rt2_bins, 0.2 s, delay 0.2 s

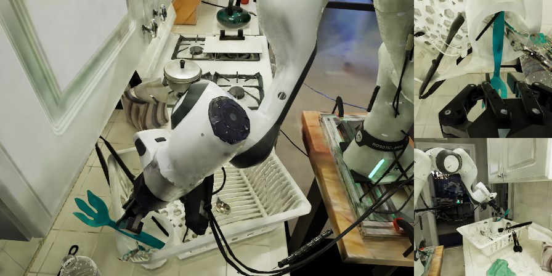R 660 342 171, 58 -4 -81, 6 100 -1, 38. Camera 474 644 684, 4 -73 -68, -100 -6 0

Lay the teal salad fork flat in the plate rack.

0 133 128 122 128 128 128 145
